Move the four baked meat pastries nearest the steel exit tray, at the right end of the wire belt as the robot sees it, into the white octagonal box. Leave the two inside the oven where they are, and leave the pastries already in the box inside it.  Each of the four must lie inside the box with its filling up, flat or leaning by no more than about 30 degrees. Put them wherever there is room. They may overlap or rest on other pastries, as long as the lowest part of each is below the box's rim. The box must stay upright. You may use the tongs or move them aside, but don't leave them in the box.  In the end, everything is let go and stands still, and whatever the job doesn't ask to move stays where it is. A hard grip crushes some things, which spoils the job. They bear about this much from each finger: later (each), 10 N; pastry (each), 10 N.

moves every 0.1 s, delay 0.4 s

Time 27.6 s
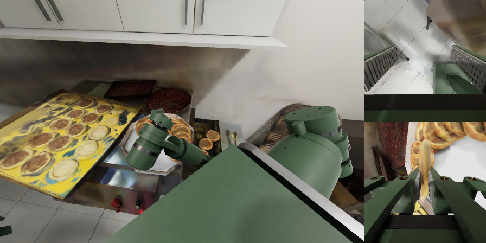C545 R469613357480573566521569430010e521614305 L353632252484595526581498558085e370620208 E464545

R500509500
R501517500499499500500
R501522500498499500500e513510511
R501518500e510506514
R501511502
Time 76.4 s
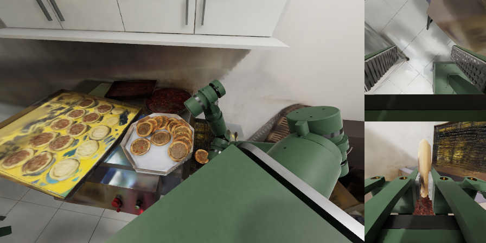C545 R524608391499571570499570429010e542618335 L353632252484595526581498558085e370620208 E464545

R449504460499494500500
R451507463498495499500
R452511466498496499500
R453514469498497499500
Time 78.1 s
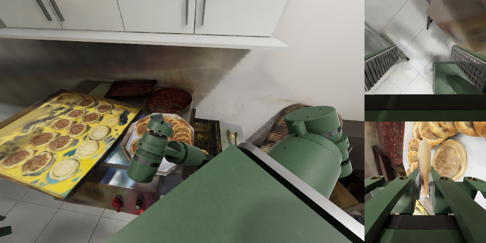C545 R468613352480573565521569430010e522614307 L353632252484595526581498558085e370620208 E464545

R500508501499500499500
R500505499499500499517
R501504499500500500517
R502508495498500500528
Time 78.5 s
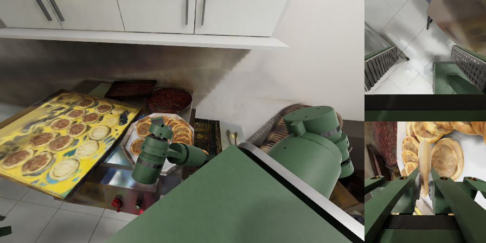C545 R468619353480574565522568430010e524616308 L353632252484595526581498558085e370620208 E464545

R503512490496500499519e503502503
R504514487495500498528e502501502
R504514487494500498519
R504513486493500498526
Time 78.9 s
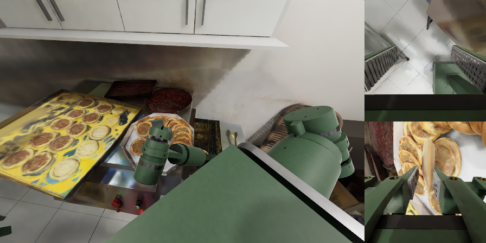C545 R469622352480575563522566428030e525617309 L353632252484595526581498558085e370620208 E464545

R504510487494500498517
R501491495497500499524
R499473503499500500516
R498482503500500501511e490486512
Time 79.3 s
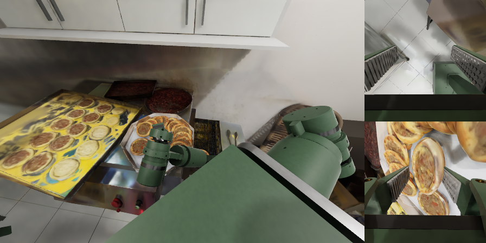C545 R470628346483581556524559423061e525617308 L353632252484595526581498558085e370620208 E464545

R498496501e499496509
hold
hold
hold
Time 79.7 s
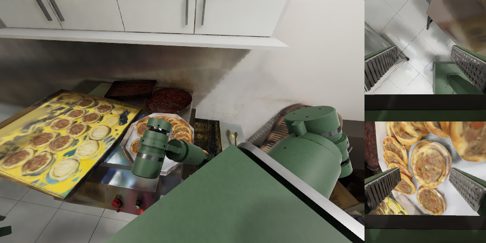C545 R471623345483583553524556421083e522614308 L353632252484595526581498558085e370620208 E464545

R500494504501500500500
R499488507502500501500
R506483515504500501500
R515481523505501501500
R529485531504502501500
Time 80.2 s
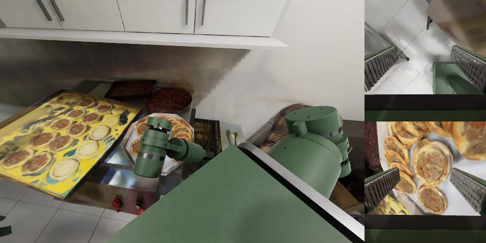C545 R470621346483582554524557421083e522613311 L353632252484595526581498558085e370620208 E464545

R540489536503502501500
R547495539502503501500
R552499540502504500500
R554500539502503500500
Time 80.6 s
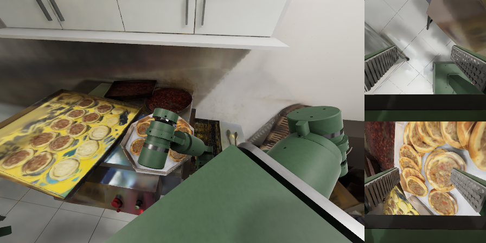C545 R478614355483579559522562424083e524612318 L353632252484595526581498558085e370620208 E464545

R555501539502503501500
R555501539502504501500
R554501539501503500500e534510517
R552507529499506500500e530512507
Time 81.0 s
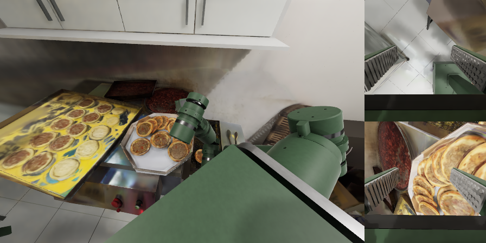C545 R500613373485577562518564426083e535615331 L353632252484595526581498558085e370620208 E464545

R550515519498509500500
R545526503495513500500
R542536488491517500500
R535543478489518501500
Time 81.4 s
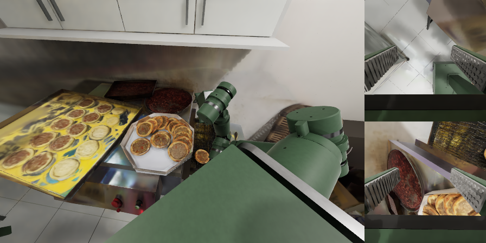C545 R524615388488576564512565425083e550620338 L353632252484595526581498558085e370620208 E464545

R531548472487520502500
R521551470486518505500e503522455
R512552469486516508500e500521448
R500554468485514510500
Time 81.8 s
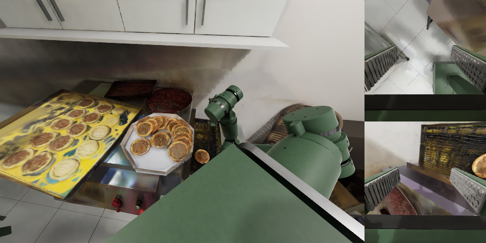C545 R542629385502583556492556417083e559628332 L353632252484595526581498558085e370620208 E464545

R491554469486513513500
R483552472489509511500
R476549474492506507500
R474541478495504504500
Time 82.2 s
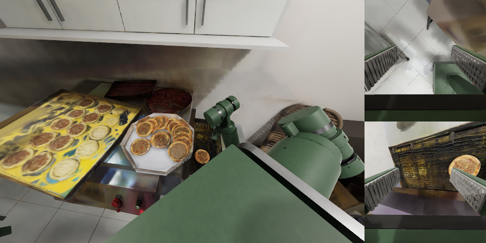C545 R547652372504593536465535413083e561636313 L353632252484595526581498558085e370620208 E464545

R473534483498501501500
R480523489
R488514492
R495507497
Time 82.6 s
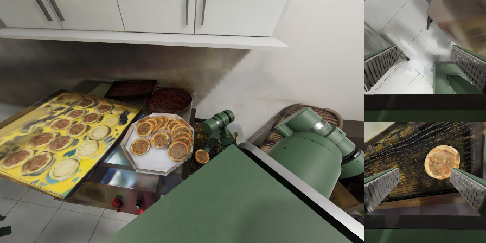C545 R537673362495597524452519415083e563639293 L353632252484595526581498558085e370620208 E464545

R500502499
hold
hold
R500503499499500499500
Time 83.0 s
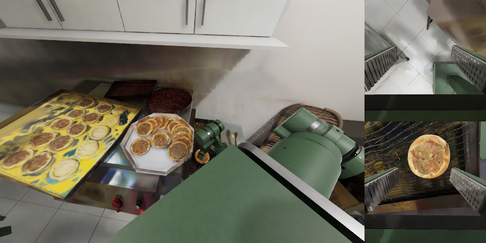C545 R531680359495597524452518414083e563639285 L353632252484595526581498558085e370620208 E464545

R500506498
R501512497498500498500
R502518495498499496500
R501521496499499496500
R501524497498500497500
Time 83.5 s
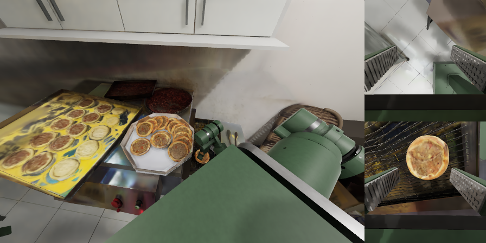C545 R531682359496597523452518414083e564639284 L353632252484595526581498558085e370620208 E464545

R501521498
R501517499
R501511499
R501506499
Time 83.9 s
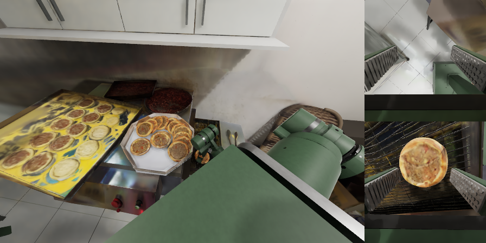C545 R531691357501598520454518413083e565639283 L353632252484595526581498558085e370620208 E464545

R503503505
R506501510
R509499516
R511499521
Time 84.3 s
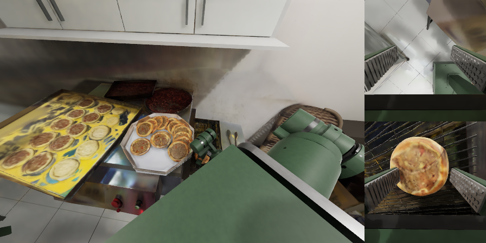C545 R532696357501598520454518413083e567639282 L353632252484595526581498558085e370620208 E464545

R513499525
R514499526
R514499527
R514499527
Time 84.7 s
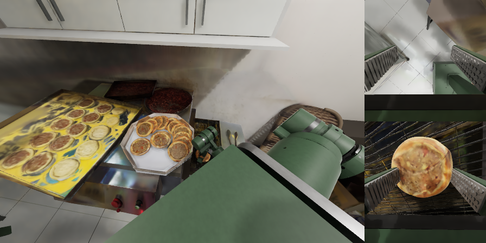C545 R535697363501598520454518413083e568640287 L353632252484595526581498558085e370620208 E464545

R512499523
R510499518
R507500512
R504500508
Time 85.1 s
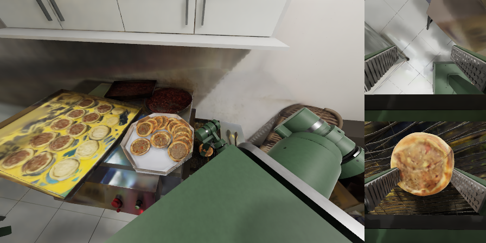C545 R541697375501598520454518413083e570641295 L353632252484595526581498558085e370620208 E464545

R502499504
hold
hold
hold
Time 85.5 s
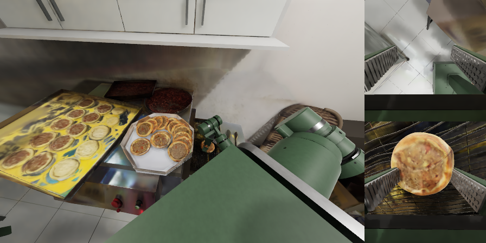C545 R544697380501598520453518413083e571641300 L353632252484595526581498558085e370620208 E464545

R502500496498495496500
R504501492496491492500
R503501501498495495500
R503500509
R506499515
